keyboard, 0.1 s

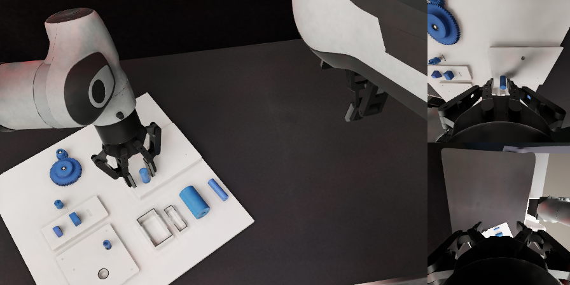R 173 482 381, 1 100 3, 23 2 -97, 85. L -145 748 388, 19 94 -29, 81 1 58, 34. Camera 797, 0 85 52, 100 0 0

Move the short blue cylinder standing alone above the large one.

-
